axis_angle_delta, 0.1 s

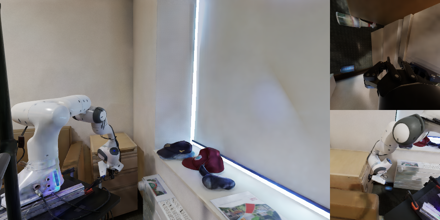R 591 201 -231, 29 42 -86, 50 70 51, 32. Camera -380 -806 543, 88 45 -13, 45 -89 2

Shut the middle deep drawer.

position: 0.8 1.2 -0.3; rotation: -0.53 -0.58 -0.63 0.8; gripper: 3.2
